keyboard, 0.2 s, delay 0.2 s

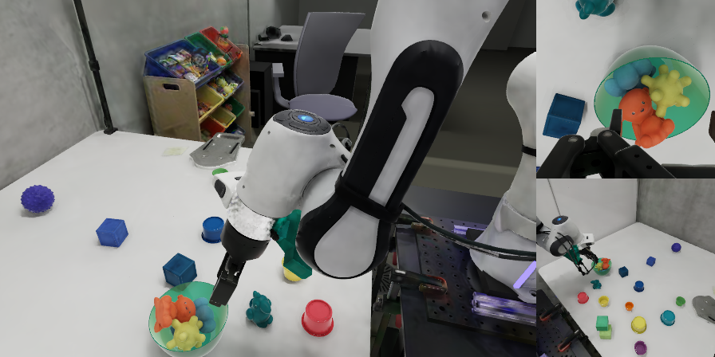R -82 485 389, -36 93 3, -15 -3 -99, 72. Camera 659, 0 55 83, 100 0 0

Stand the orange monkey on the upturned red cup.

> a18 f11 i7 q5 j2 x1
